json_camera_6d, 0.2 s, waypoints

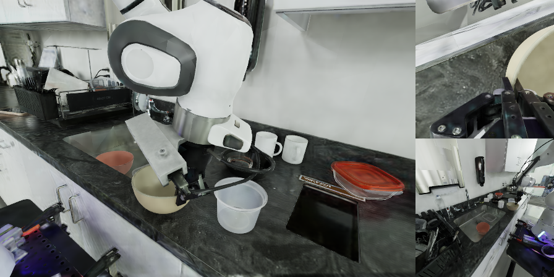R -57 125 431, -24 82 52, -55 -55 63, 4. Camera 490, 8 -93 -36
{"arm": {"position": [-0.057, 0.125, 0.431], "rotation": [-0.801, 0.135, -0.583, -0.550, -0.551, 0.628], "gripper": 0.004}}

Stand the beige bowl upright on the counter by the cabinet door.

{"arm": {"position": [-0.044, 0.125, 0.437], "rotation": [-0.804, 0.158, -0.573, -0.554, -0.548, 0.626], "gripper": 0.000}}
